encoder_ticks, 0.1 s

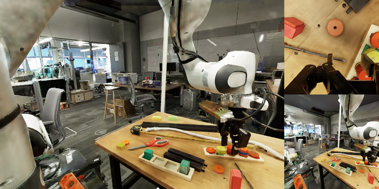R joints -6 37 -7 -109 8 146 16, 609 -138 79, -1 1 -100, 57 82 0, 48. Camera 65 -299 395, 62 76 -21, 77 -64 -3
1982,2470,1965,808,2144,3704,2228,48

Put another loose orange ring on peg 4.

1991,2435,1963,730,2143,3756,2229,48
